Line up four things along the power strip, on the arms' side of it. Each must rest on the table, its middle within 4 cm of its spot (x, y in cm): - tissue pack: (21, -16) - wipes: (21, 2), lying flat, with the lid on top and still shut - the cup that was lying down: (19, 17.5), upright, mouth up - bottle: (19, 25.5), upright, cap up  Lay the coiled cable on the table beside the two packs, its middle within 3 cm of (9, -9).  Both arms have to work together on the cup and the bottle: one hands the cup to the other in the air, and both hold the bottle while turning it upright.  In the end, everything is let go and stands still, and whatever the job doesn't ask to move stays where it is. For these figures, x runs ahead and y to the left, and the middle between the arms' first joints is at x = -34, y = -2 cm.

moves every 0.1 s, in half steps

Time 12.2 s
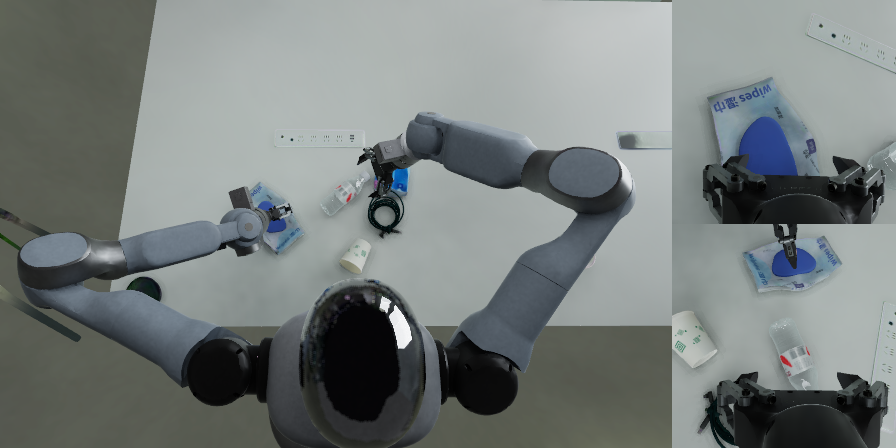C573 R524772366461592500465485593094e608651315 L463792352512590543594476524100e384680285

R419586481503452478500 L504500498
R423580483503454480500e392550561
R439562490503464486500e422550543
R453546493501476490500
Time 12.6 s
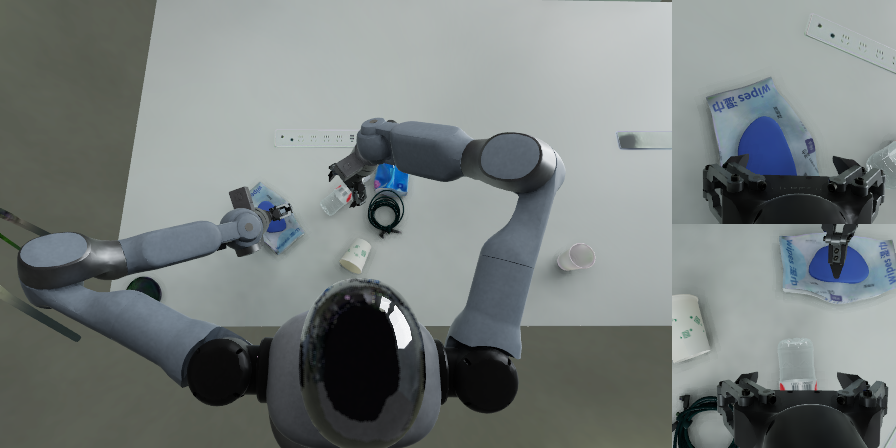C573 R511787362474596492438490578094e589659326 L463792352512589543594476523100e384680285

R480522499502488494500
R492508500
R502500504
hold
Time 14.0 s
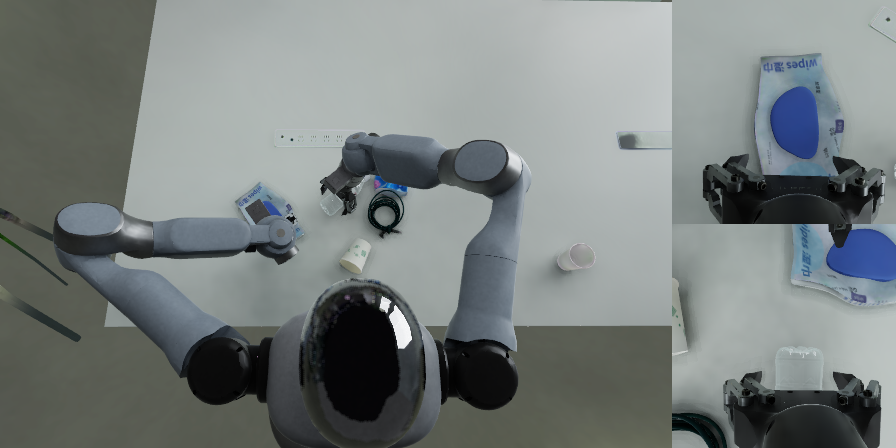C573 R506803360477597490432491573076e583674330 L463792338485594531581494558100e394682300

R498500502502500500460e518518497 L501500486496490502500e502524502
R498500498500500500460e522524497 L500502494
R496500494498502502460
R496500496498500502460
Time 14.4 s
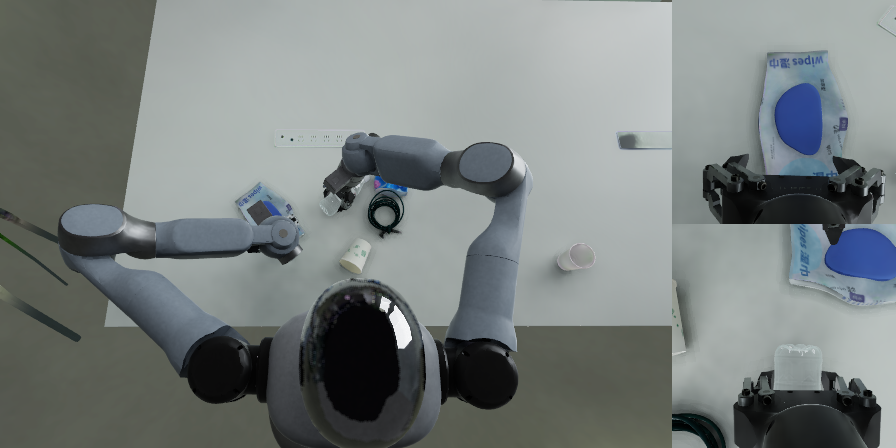C573 R506803361476597490432491573055e585676330 L463792336484594530580495560100e394685301

R500476500500500500460
R500452500
R498438502e532484492
R498442502e531490490
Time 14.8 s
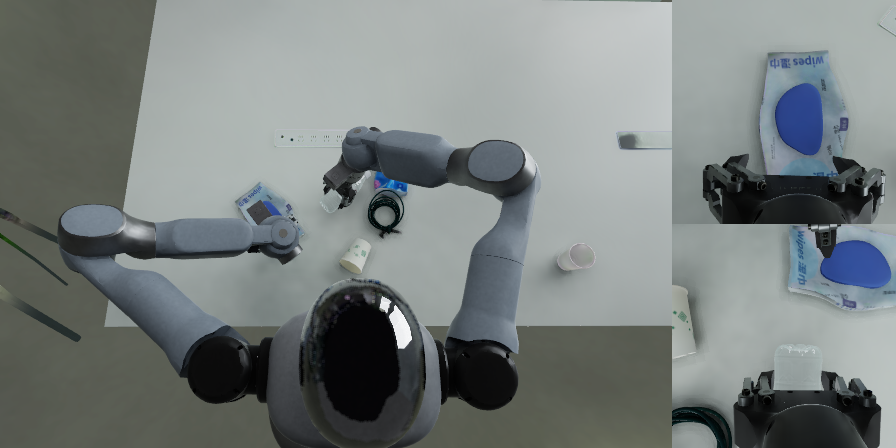C573 R506795360477597490432491573055e588673329 L463792336484594530580495560100e394685301

R498468500
R498486500
R500496500
hold
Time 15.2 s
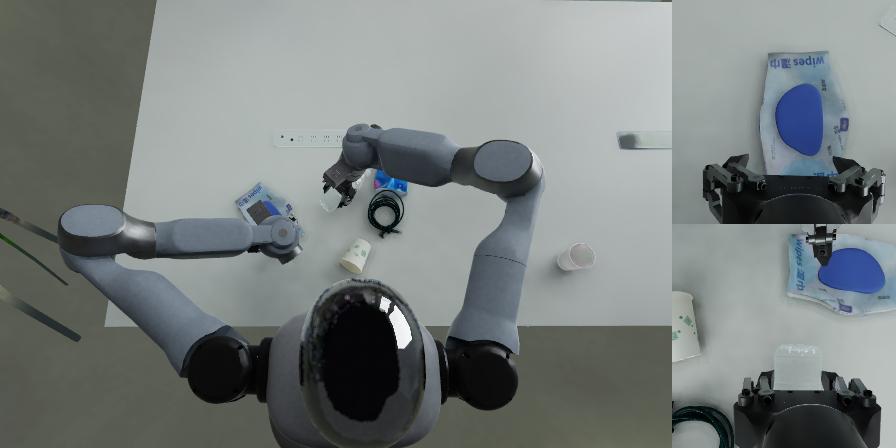C573 R506792360477597490432491573055e589672328 L463792336484594530580495560100e394685301

R500498504
R500498504
R502498502
hold
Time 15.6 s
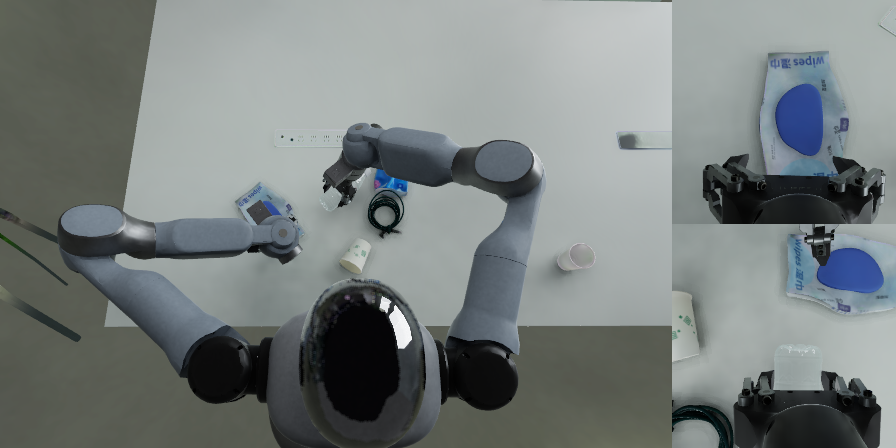C573 R506792361476597491432491573055e590672328 L463792336484594530580495560100e394685301

hold
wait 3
R517494491500492504490 L498520508500494500500
R537488484502486506490 L497542516500488500500
R567478476504478508490 L495556520500488500500
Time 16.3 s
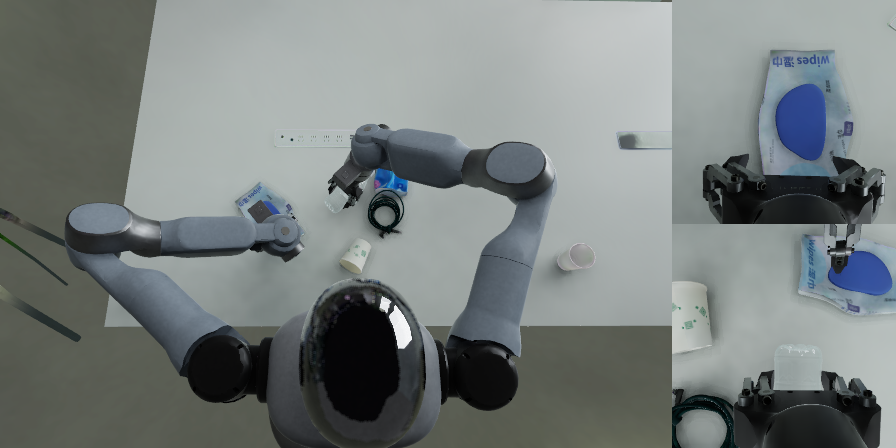C573 R511790358474596490427488567055e597671326 L462797338482594529577495564100e396687302

R578470465505470512490 L491560523500492500500
R596466458503466514490 L491550517
R601464454503462516490 L493538510
R596466458505466514490 L498518504500500500460
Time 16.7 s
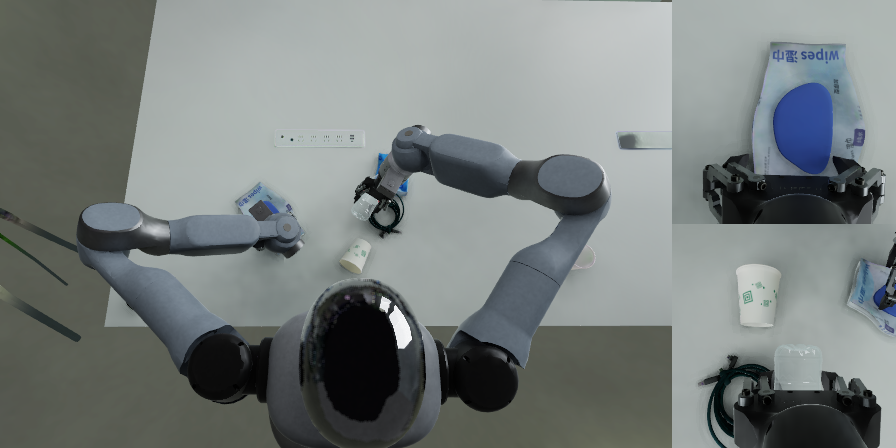C573 R531784351468594485414478546055e614666316 L461806342482594529575494566096e397692304

R586468461505470514490 L500506502500500500460
R560474468503476510490 L500504498500500500460
R545482479502484508490 L500504496500500500460
R519488491502492504490e523508481 L500504496500500500460
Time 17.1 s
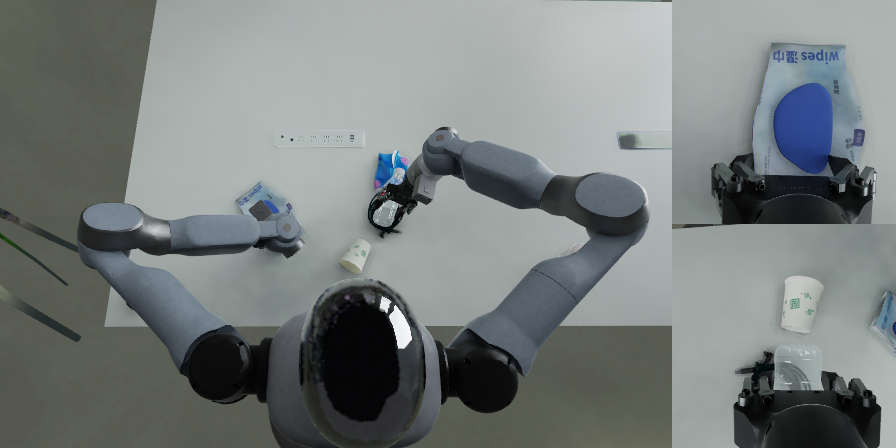C573 R543780345465592482410472532055e626664307 L461806342482594529575494566089e397692304

R508496498 L500504496498500500460
R494498498 L502504496
L500504496
L500504496
L500504496
L500504496
L500504496
L500504496
L500504496
L500504496
L500504496
L500504496
L500480496
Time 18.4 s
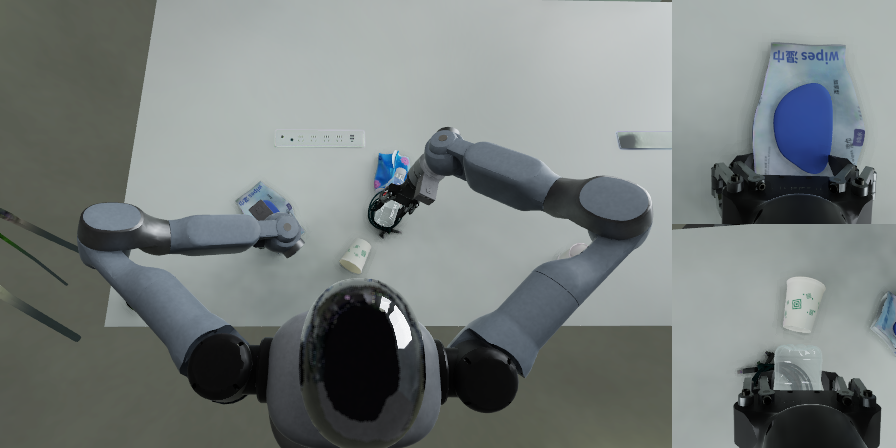C573 R543780345465592482410472532055e627665306 L460805342481594529575495566089e398691304

L500458496
L527444520502512500490
L555444545502524500490
L578468567502536500490
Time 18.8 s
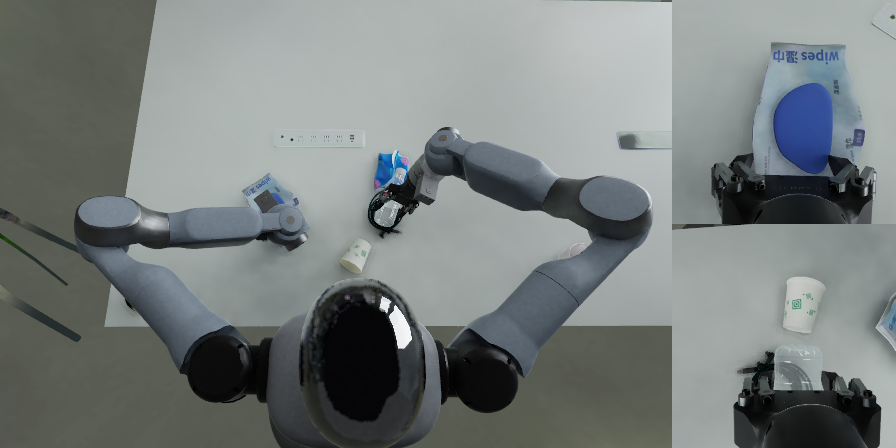C573 R543780345465592482410472532055e627665306 L467797346484594530582495557089e400687307

L585494581502540500490
L589506587502542498490e555510547
L590504589502542498490e555510543
L587506585502540500490
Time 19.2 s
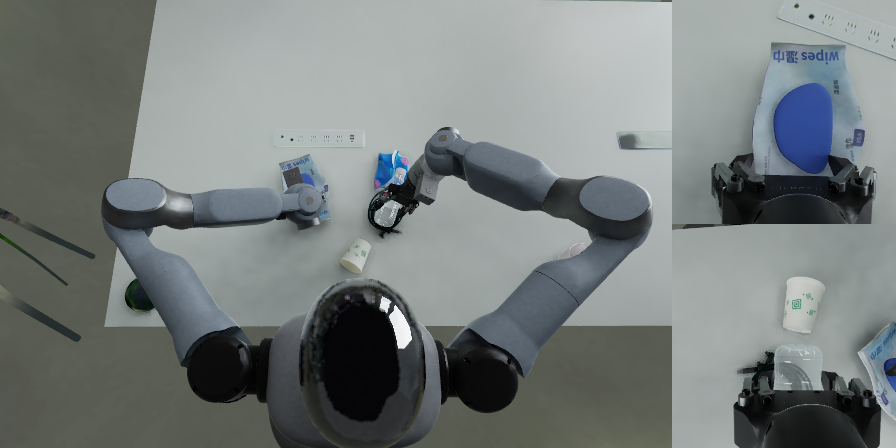C573 R543780345465592482410472532055e627665306 L486798362495594533596495528089e410688316

L585506583502538500490
L556520561502526500490
L529534540502512500490
L509540513
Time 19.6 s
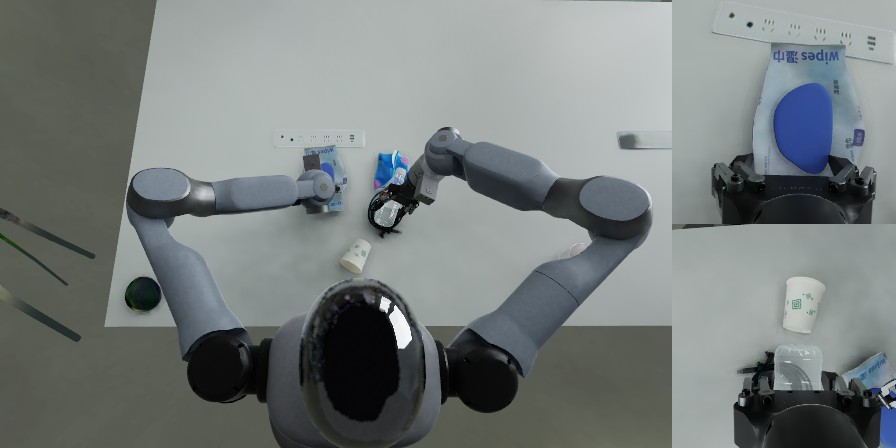C573 R543780345465592482410472532055e627665306 L496803372501594534599495512089e419690321

L502532504
L500516502502500500515
L502504502502500500515
L504500500500500500514
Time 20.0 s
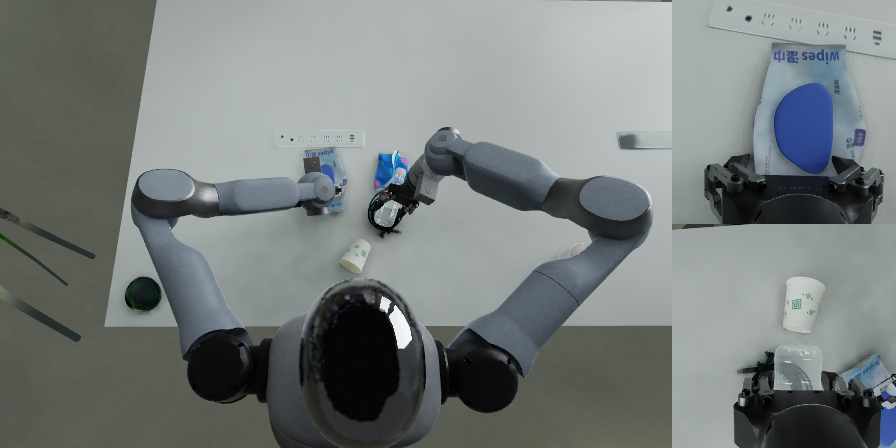C573 R543780345465592482410472532055e627665306 L496806372501594534599495513100e420692322

L504498500500500500505e506490504
hold
L504498502
hold
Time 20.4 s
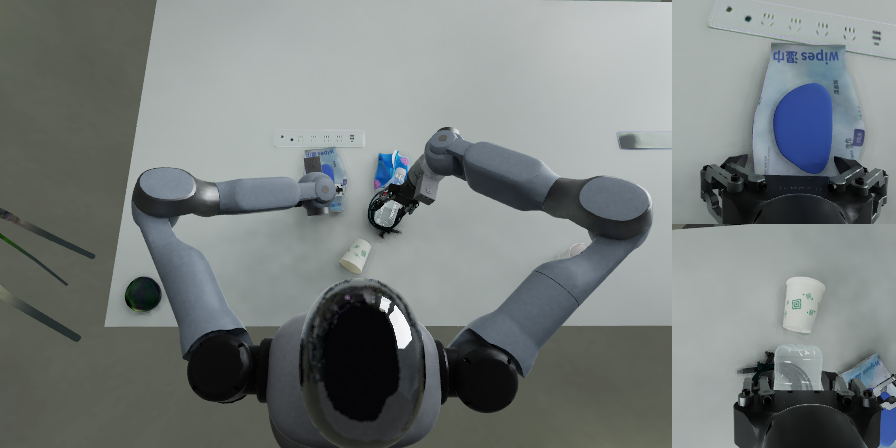C573 R543780345465592482410472532055e627665306 L496806372500594534599495513102e420691322

hold
hold
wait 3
R491498483500492504490 L500476492
R482494465500484506490 L499452484
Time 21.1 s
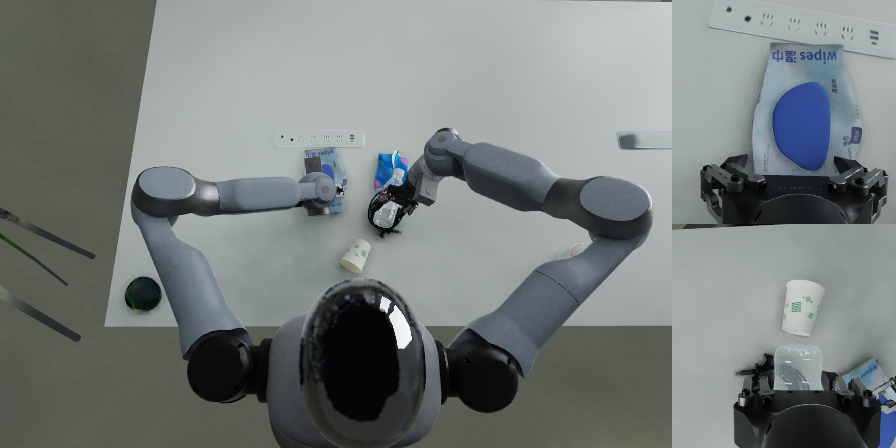C573 R542779343464591481409470529055e627665305 L496803371500594534599495513102e419689321

R468492440503476510490 L508422465495504488492
R457490424505470512490 L517408447491508477492
R452488407503464514490 L528418434488512461493
R448486403503462514490 L539436423483514451500e401508416
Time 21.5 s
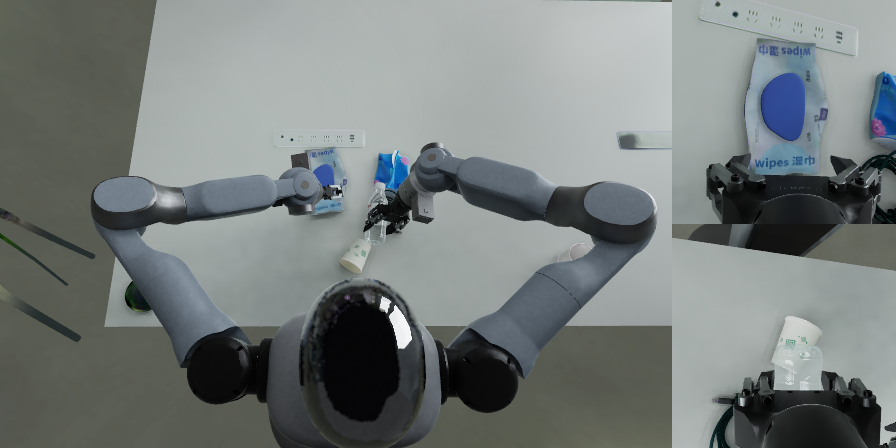C573 R533777328461589476408462507055e629666304 L500787361522594526597475508095e405684312

R452486409503466514490 L535446420479514449500e408520411
R455486415503466514490 L537446424479514447500
R466490434503474510490 L536446426481512447500
R475494449500482508490 L532448428481512449500
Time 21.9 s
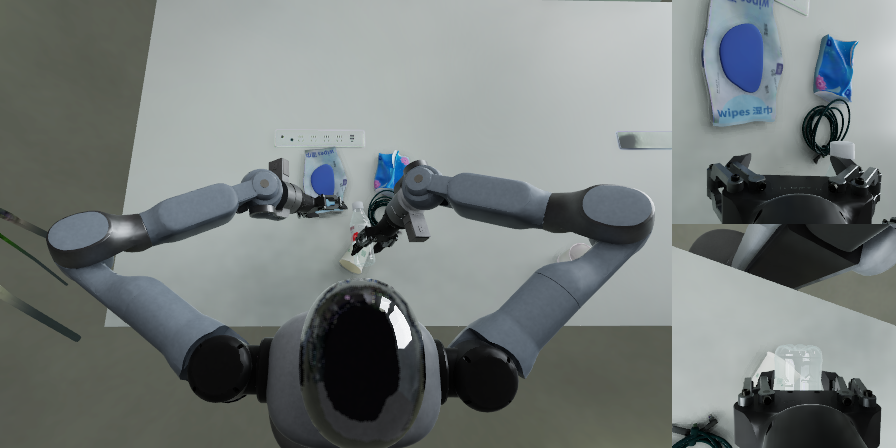C573 R525775314459586470412454488055e629668304 L508776345558581509581441505095e390687296

R488498475500490504490 L533448424479514449500
R497500490 L532448428479512449500
L538468440483510457500e493494490
Re494486502 L549486449486508467500e511492519
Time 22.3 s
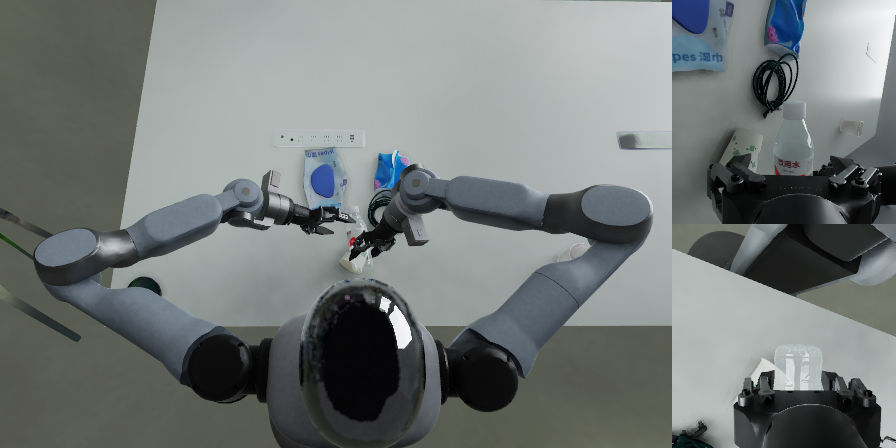C573 R524774311459586469413453485055e629669305 L517767331582556493557418508095e386688289

Re492482502 L552512467491506485500
R504500502 L551530487
L542532493
L532526494e531486542
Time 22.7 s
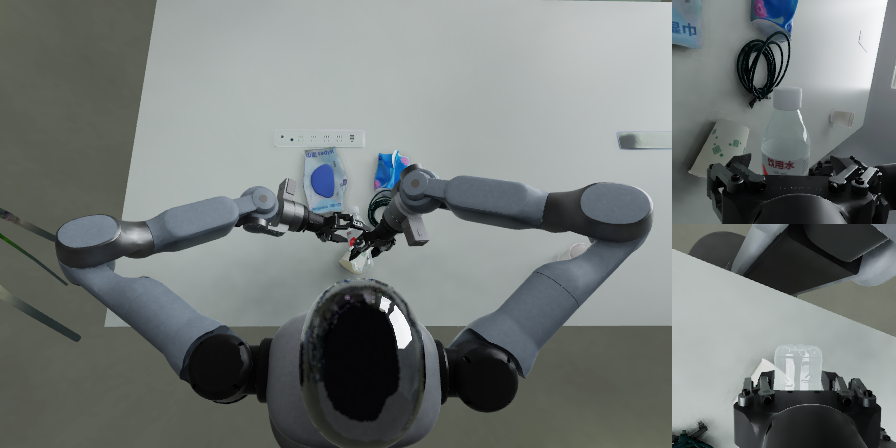C573 R524774311459586469413453485055e628667305 L527771327585552490553416509095e391690296

L516516499500500500460e520480529
L502504500502500500460
L496502502500500500460
L498502500500500500460
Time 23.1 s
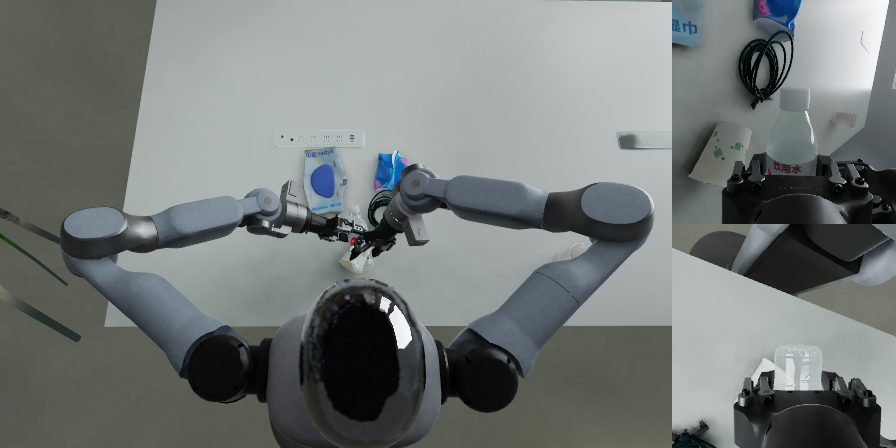C573 R525774312459586469413453485055e628667305 L528773327585553491553416509055e393688299

L502496500500500500460
L502496500500500500460
L502496500500500500460
L502496500500500500460
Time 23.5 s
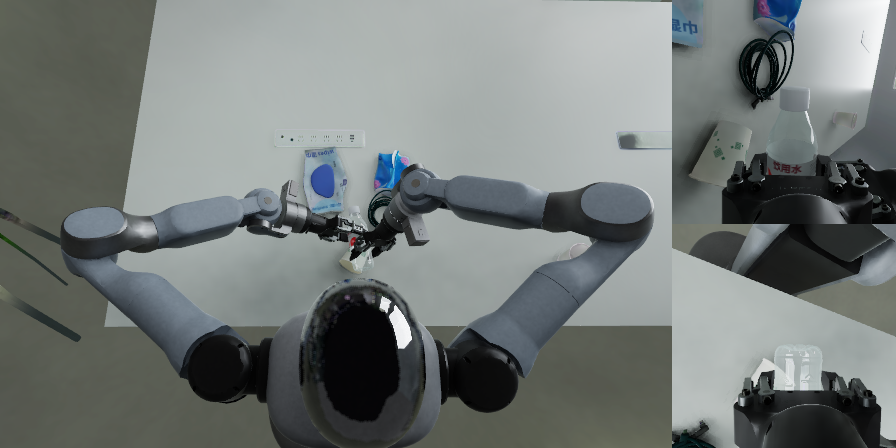C573 R525774312459586469413453485055e628667305 L528773327584553491554416509054e393688299

L502496500
L502496500
L502498500
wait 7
R483500515512500503490 L485492515510500501490
R466500532522498507490 L470486530522498505490
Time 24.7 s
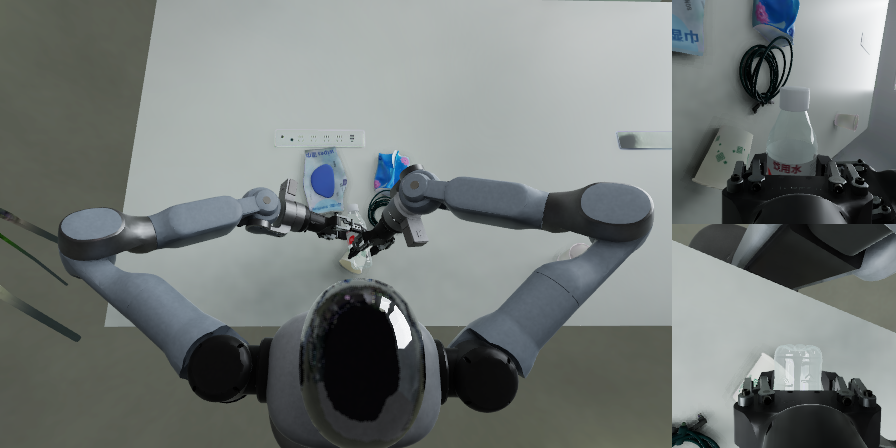C573 R523775314459587474413453482055e628667305 L526772330584555494555417505053e392687298

R454498541529496508490 L456480537530496506490
R448498541531496510490 L452480537533498508490
R441496550537496512490 L445476543537498510490e471470456
R435496556539496514490e479504519 L441476548539496512490e471470450
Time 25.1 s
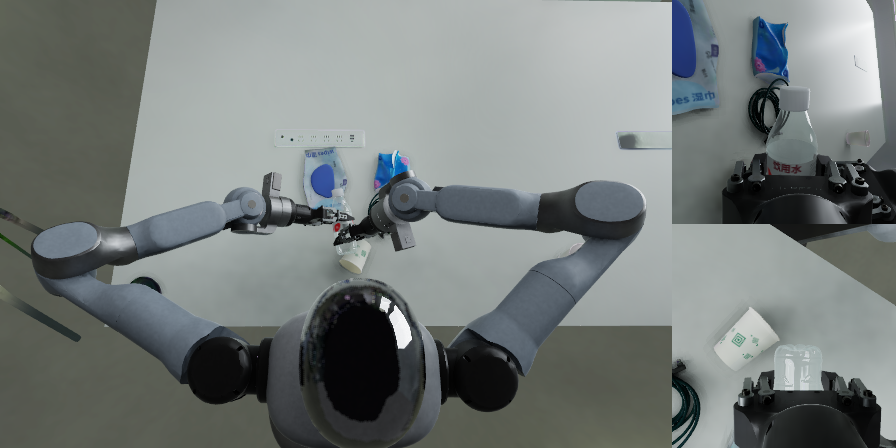C573 R512774325453588495417454468055e626669308 L515768340580560511561422485053e386683289

R433496558541496514490e474506526 L439474548541496512490
R434496560541496512490 L439474548541496512490
R434494560541496512490 L439476548541498512490
R432494562541494512490 L439476548541498512490
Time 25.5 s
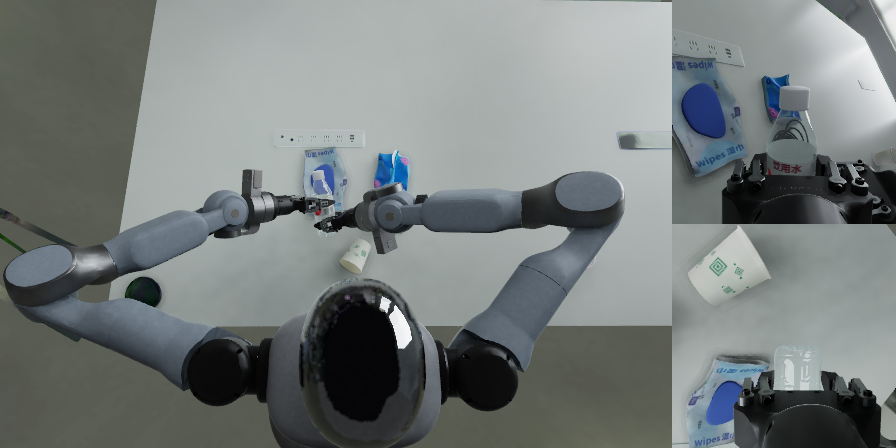C573 R498773339445581520422460452055e619671313 L502762351573560532568436465053e380680277

R432492562541494512490 L439476546541496510490
R432492564541496512490 L439476546541496510490
R430490566541496512490 L439478546541496512490
R430490566539494512490 L439478546541496512490
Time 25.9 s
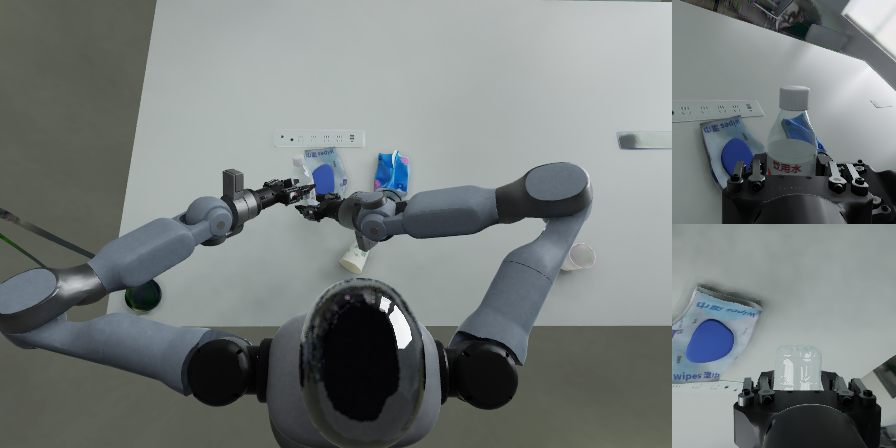C573 R485770354438567542427471438055e610677320 L488757363567553552574455450053e377681267

R430488566541494512490 L441480546541496512490
R430488568541496512490 L441480546541498512490
R428486569541496512490 L439482544539498512490
R428484569541494512490 L437482546541496512490
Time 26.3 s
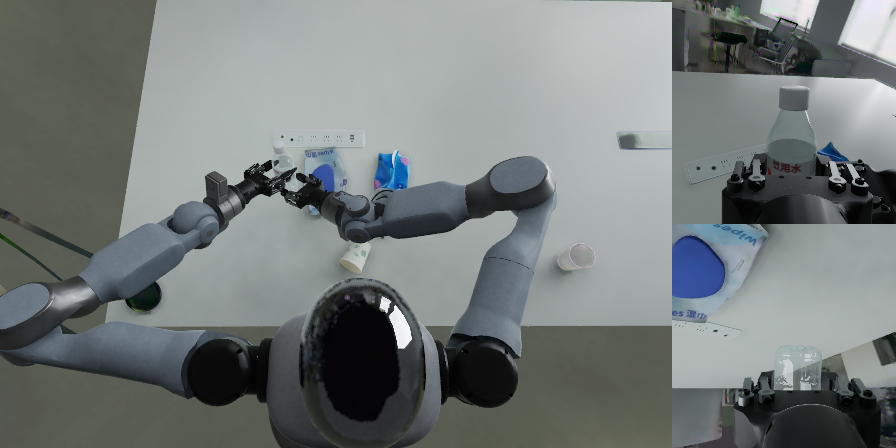C573 R471766369432546557431485429055e598683326 L475751373562539568578479442053e376682261

R436486562537494510490 L444484539537496510490
R441488556533496510490 L452490533531498508490
R449488549529496508490 L460492529527498508490
R455490543526496506490 L464494526525498509490
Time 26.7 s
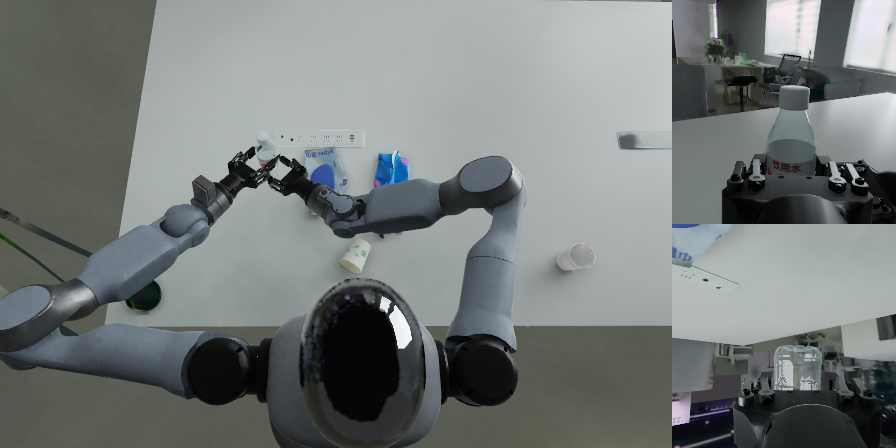C573 R460763380427527563434497425055e588689329 L465747381557526578581497441053e376682260

R476494526514498503540 L483500513514500505490
R490502507504500500540 L498506500
R498502500500500500535e508516496 L504508494
R504502504500502500517e510516495 L492510498
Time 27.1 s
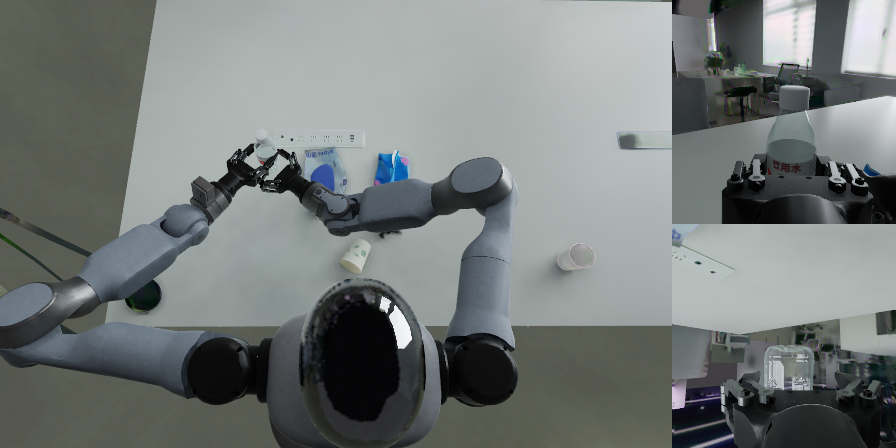C573 R456762381426523563435500424091e585692329 L466746382558523578580500440053e376682260

R508504506 L490510501
R506502506 L488512501
R504500506 L490510501
R502500504 L492506500
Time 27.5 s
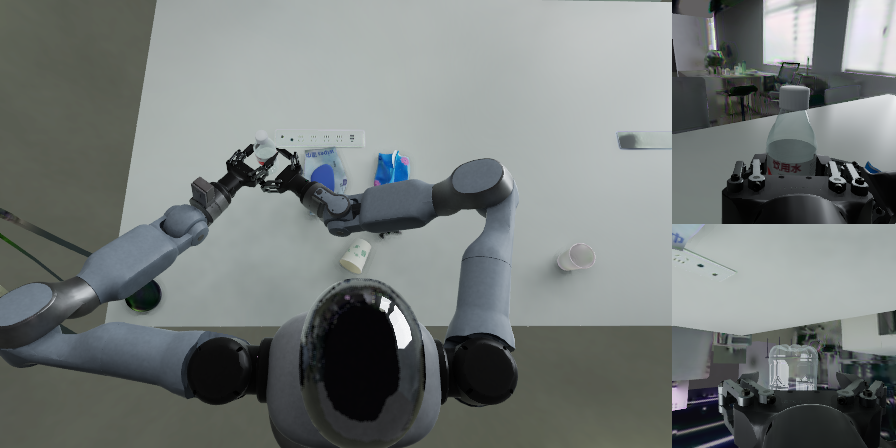C573 R457762381427524564434500424093e586692329 L465747382558523578580500440053e376682260

R502500504 L496504500
L496504500
hold
hold
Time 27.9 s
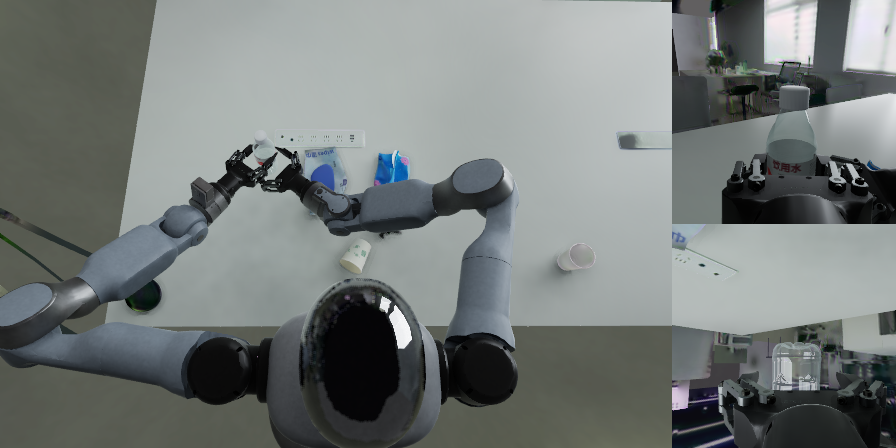C573 R457762382427524564434500425093e587692329 L464747382557523578581500441053e376683261

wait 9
R517494485 L488520501
R536488470 L476542501
R559486444494502498500 L456580501500502500490
R570486430490504499500 L444598503
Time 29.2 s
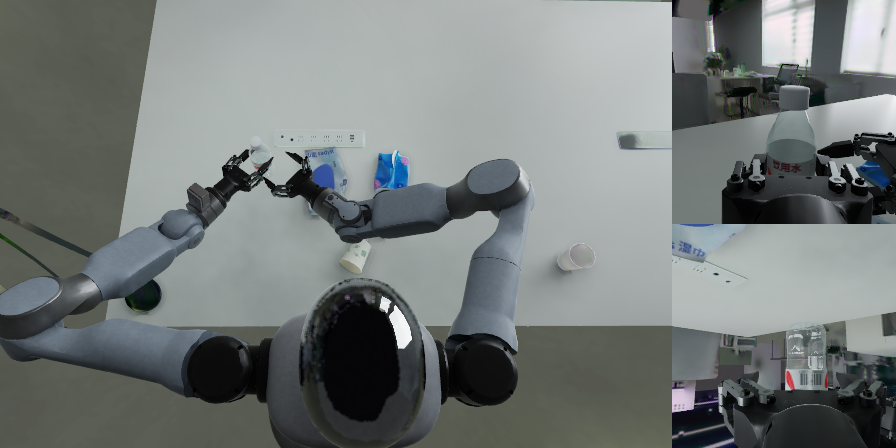C573 R467761376429525565432499427093e594690327 L459757382559521578580500439053e377684264

R570502426474514498500 L430616504498502500490
R564520430460526494500 L430614506
R552520433456528495500 L446600505
R550522437458528497500 L466586504e524526561
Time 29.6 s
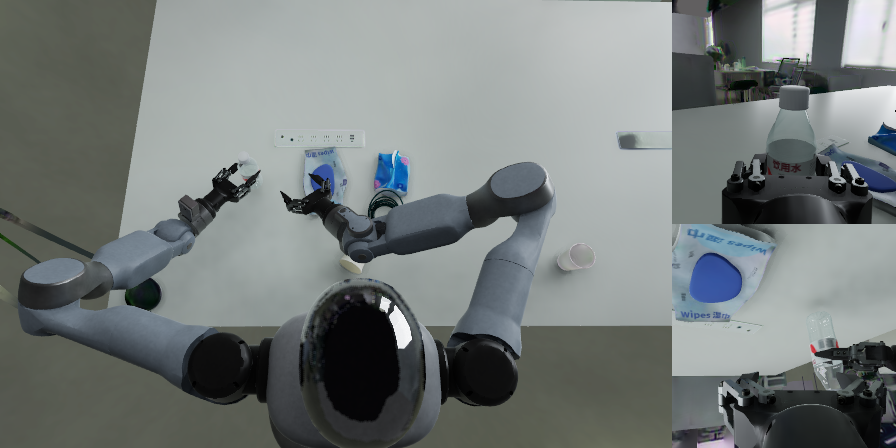C573 R481766364444547568419484444093e602687324 L448777382560521577579499439053e380689274

R553524445458528495500 L488556503e521518551
R551526443456528495500e510482497 L496542502
R551522445456530495500e506480498 L498518504502500500507
R551520449458530495500 L502510500
